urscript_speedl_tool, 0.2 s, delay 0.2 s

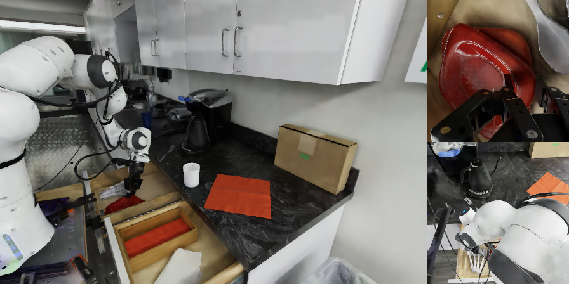R -400 643 867, -12 84 -53, 19 54 82, 30. Camera 511, 1 37 93, 100 -2 0

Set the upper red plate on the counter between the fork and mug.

speedl(in_tool([0.000, 0.000, 0.000, 0.00, 0.00, 0.00]), a=5)
rq_move(168)
